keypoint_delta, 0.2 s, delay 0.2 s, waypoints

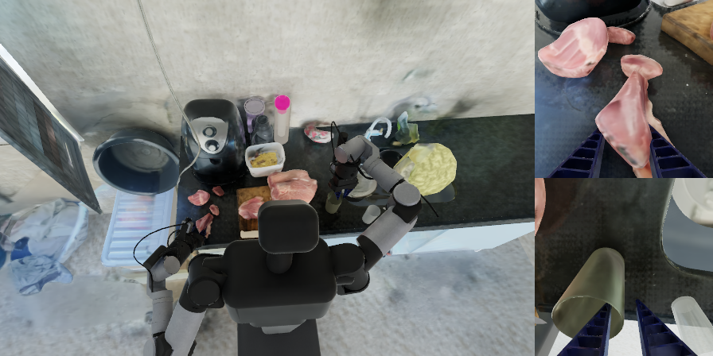R 320 1130 569, 0 99 -16, 97 4 23, 28. L -302 1205 463, 31 47 82, 93 0 -36, 42. Camera 1222, 0 86 51, 100 1 0

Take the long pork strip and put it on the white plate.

R498468500496500500504501502 L508459508461502514540503484
